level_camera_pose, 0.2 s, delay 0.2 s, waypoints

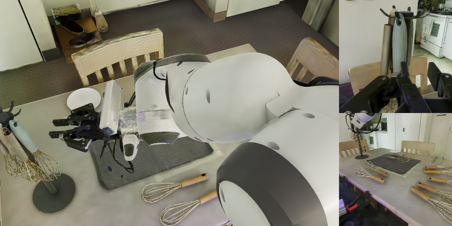R -285 609 448, -100 9 -2, -2 0 100, 33. Camera 958, 0 77 63, 100 0 0
R429652362400509498498500600033

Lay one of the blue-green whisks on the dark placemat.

R425653359400506500500500600033
